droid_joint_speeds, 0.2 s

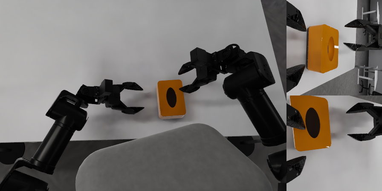R joints -22 -36 25 -101 17 30 82, 440 -150 116, 3 55 -84, 100 -3 1, 64. L joints -8 28 -25 -90 4 4 -64, 377 9 81, 4 -91 -42, -100 -4 0, 76. Camera 145 15 885, 29 -1 -96, -3 -100 0

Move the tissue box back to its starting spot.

[-0.32, 0.09, 0.37, 0.08, 0.24, 0.16, 0.18, 0.32, 0.02, 0.05, 0.04, -0.05, 0.04, 0.01, -0.03, 0.18]
